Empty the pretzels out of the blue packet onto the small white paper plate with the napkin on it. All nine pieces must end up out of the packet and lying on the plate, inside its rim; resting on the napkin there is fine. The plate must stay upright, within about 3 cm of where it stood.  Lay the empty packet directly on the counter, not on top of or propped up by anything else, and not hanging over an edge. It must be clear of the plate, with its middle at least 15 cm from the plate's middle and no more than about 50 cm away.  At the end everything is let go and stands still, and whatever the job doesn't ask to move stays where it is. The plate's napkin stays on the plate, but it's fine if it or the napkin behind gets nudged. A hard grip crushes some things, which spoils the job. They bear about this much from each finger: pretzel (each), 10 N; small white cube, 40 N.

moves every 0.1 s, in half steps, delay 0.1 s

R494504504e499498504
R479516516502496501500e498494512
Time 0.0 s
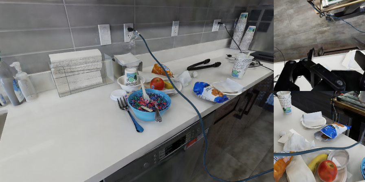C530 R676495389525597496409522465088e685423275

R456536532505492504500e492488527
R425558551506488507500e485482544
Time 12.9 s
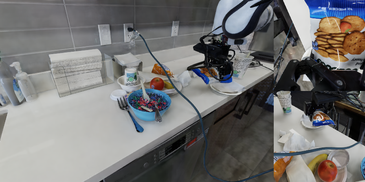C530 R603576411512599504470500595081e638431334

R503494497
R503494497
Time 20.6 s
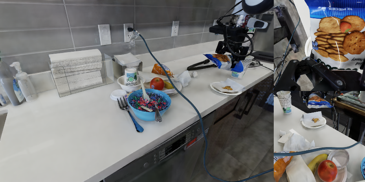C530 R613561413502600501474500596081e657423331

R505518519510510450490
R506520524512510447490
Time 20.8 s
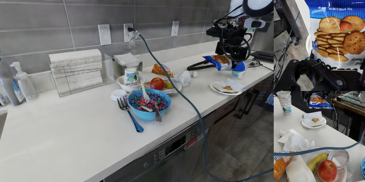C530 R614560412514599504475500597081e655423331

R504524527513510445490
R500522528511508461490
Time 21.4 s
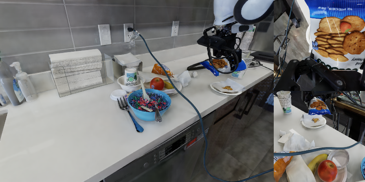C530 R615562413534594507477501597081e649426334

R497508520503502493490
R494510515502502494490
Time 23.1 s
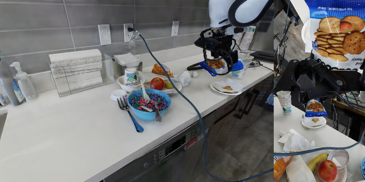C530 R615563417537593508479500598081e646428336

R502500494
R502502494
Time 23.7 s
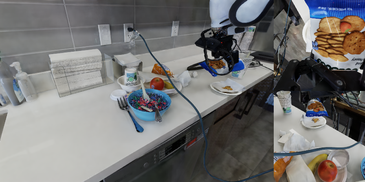C530 R615563416537593508479500598081e647428336

hold
R473506486499490504490
R448512467498480510490
R426516452497474514490
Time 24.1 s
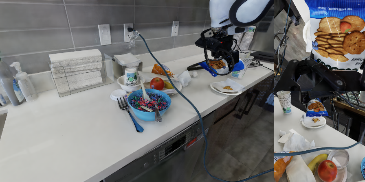C530 R613564415536593508476501597081e646428335

R435514456498478512490
R436514454498478512490
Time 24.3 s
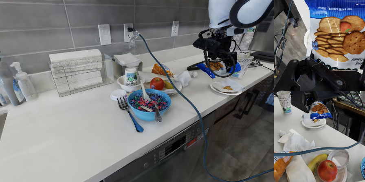C530 R607565411533594510469500595081e646427334

R432516453495476513490
R425520450494474517490
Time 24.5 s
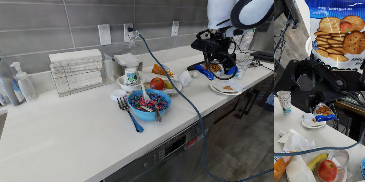C530 R603566408530595512463500593081e645427333

R439518457495480513490
R441530458493480512490
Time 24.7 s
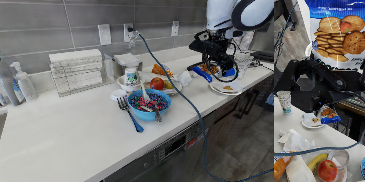C530 R598567404526596512457500590081e645427333

R440542460493480512490
R435556458492478514490
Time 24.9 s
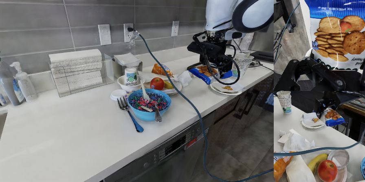C530 R594568401523596513452500588081e644427332

R448576469494486510490
R465586480495492509490
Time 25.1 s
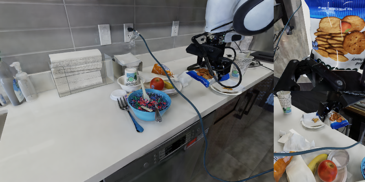C530 R590572398520597513447499585081e643428333

R477588493496498505490
R484578502
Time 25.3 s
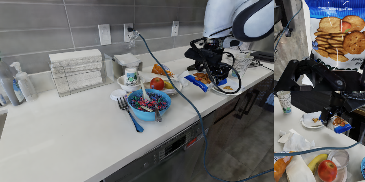C530 R589577396518598512446500584081e640430335

R486566508
R489554513
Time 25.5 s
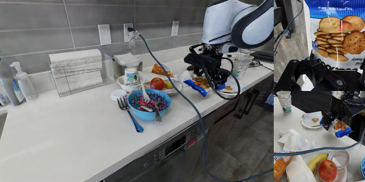C530 R589582395518598511445501584081e638432337

R487546517
R488540519
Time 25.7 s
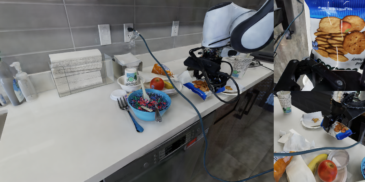C530 R589584394518598510445501583081e637433338

R486538520
R486536520
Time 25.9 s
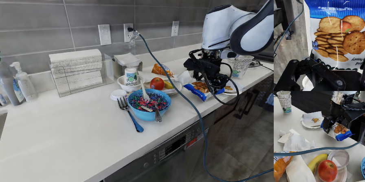C530 R589585395518598510445501583081e637434338

R487538518
R487536518
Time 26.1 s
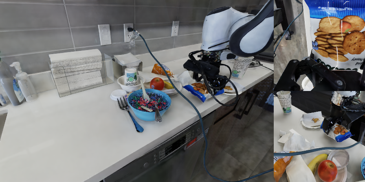C530 R589587395518598510445501583081e636434339

R487532518
R487526518
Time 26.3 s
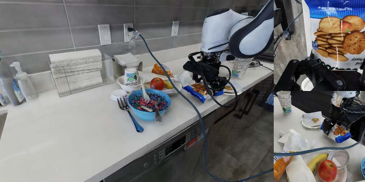C530 R589588395518598510445501583081e635435340

R487520518
R488518519
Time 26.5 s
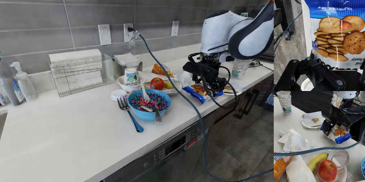C530 R589589395518598510445501583081e635436340

R489516517
R491516514
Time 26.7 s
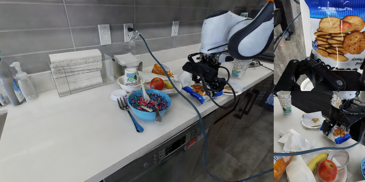C530 R588589396518598511446500584081e634436340

R492514510
R496508505
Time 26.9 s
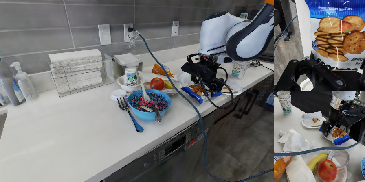C530 R588591397518598511446500584081e633437341

hold
hold
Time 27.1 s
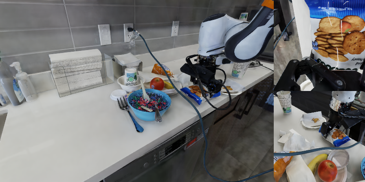C530 R587591397518598512446500584081e632438341

R503496499
R503496499
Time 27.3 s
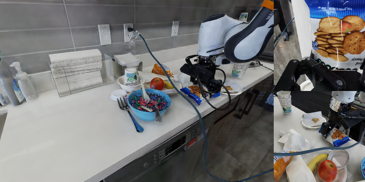C530 R587591397518598512446500584081e632438341

R503496499
R503496499
R503496499
R503496499
R501496498
R501496498
R501494498500498500514
R501494498500498500507
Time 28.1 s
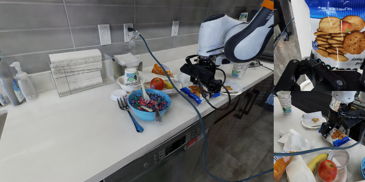C530 R587591397518598512446500584081e632438341

R501494498498498499507
R501496496
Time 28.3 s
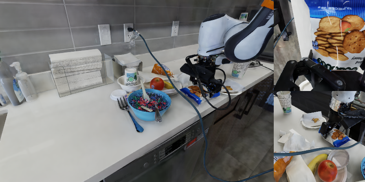C530 R587591397517598512446499584088e632438341

R500480494
R497464490
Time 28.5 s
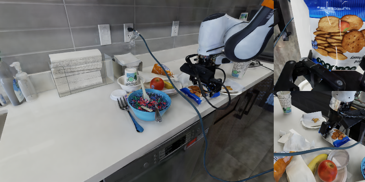C530 R587591398517598512446499584088e633437341

R496444488
R492430482
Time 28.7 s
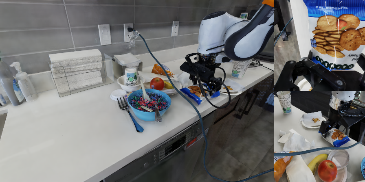C530 R586588398517598513446498584088e634436340

R490414477
R489406472
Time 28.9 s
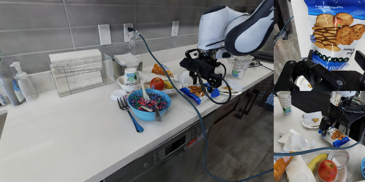C530 R585582398517598513446498584088e636434338

R486392469
R485382466
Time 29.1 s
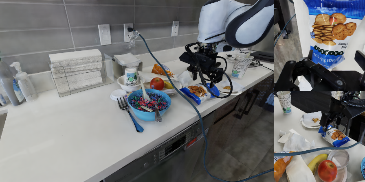C530 R584575398518597514446498584088e639431335

R491412469
R497448473
